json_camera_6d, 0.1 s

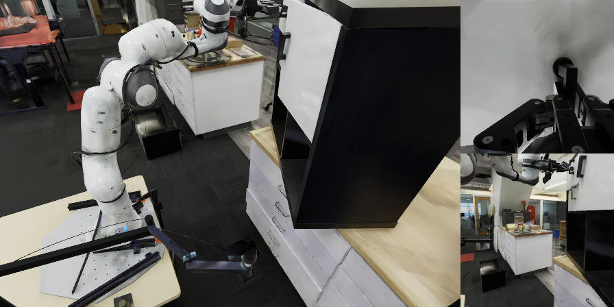R 208 -565 963, 99 -1 15, -12 -68 73, 13. Camera 843, 2 -77 -64
{"arm": {"position": [0.208, -0.565, 0.963], "rotation": [-0.101, 0.737, 0.669, -0.117, -0.676, 0.727], "gripper": 0.013}}

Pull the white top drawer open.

{"arm": {"position": [0.125, -0.565, 0.964], "rotation": [-0.094, 0.731, 0.675, -0.120, -0.682, 0.722], "gripper": 0.000}}
